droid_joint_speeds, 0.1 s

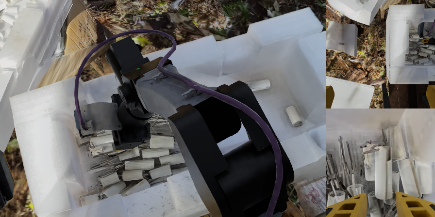R joints 10 125 80 -35 -21 -73, 411 -18 49, 10 37 -92, 99 -11 6, 27. L joints 13 78 98 -83 7 11, 279 193 377, 47 -1 -88, 0 -100 2, 93. Camera 67 8 887, 40 -14 -91, -33 -94 0

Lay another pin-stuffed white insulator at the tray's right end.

[-0.01, 0.01, 0.01, 0.01, -0.01, 0.01, 0.72, 0.00, 0.00, 0.00, 0.00, 0.00, 0.00, 0.00]
